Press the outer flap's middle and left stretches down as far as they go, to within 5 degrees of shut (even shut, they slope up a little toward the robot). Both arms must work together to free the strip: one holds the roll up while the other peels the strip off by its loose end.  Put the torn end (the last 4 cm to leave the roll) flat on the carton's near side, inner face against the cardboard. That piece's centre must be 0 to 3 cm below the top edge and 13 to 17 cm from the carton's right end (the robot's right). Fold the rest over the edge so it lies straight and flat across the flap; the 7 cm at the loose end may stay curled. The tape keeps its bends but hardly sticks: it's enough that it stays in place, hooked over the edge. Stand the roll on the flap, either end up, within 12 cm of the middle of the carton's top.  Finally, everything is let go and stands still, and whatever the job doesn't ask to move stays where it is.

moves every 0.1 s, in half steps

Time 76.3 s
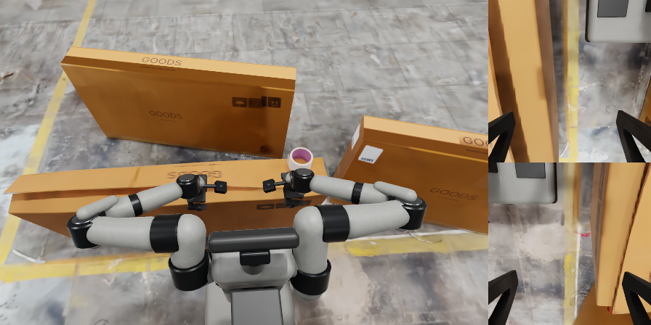C559 R544766369499600498494502600089e603679321 L456765367502600501505501400089e402679310

R512502527500504502460 L481506515504500504460
R529504554500508504460 L460512528508498508460
R536504564502510506460 L450516535510498509460
R531508554498508506470 L454516533508500508460
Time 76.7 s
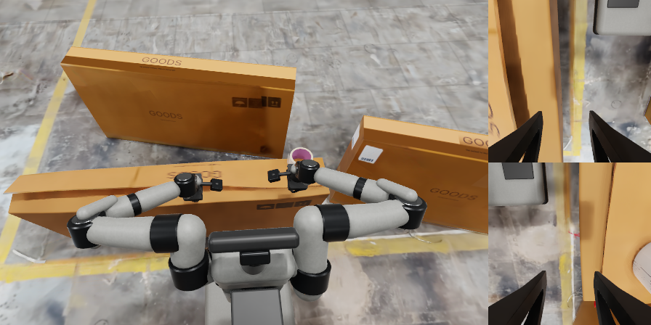C559 R548765379496600501497499600040e603679321 L451767371498600505506505400040e402679310

R531510554498510506487e495500512 L452518535510498509460e506490504
R533508558498510506500e493502516 L452516535510498509475e506490506
R528500562502508506500 L460512536510500507495
R526500566502508508500 L461508542510502507500
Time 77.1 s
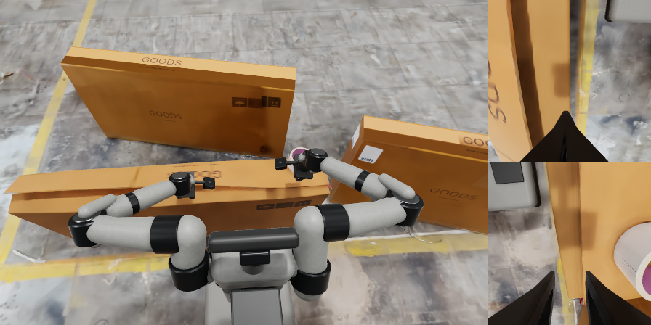C559 R555766393492600502504498600026e602680324 L441771377491599510507510401000e403679311

R529504558500508506500 L455512541510500509500
R529512552498508506500 L456512539512500509500
R527510556498508508500 L460516538512500509500
R527506558498510508500 L458514538510500509500
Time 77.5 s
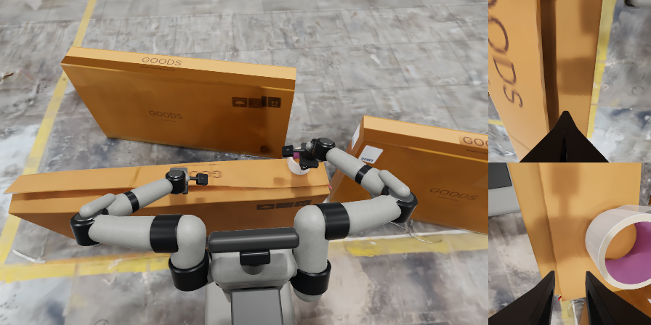C559 R561767405488599503510498599026e600684328 L432773384485598516507517402000e403680312

R527506558498510508500 L458514538510500507500
R523510555498508508500 L458514538510500507500
R523508551500506506500 L458514534510500507500
R512508531 L475510523506500504500
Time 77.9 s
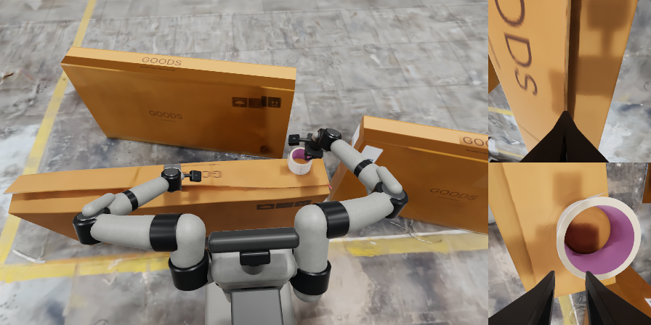C559 R566767416483599504515498599026e598688333 L424776390480596521507523403000e403683313

R511506525498504504500 L481506521506502504500
R512506527 L483506521506502504500
R518504529500504502500 L479506521506500504500
R511504521 L483506517
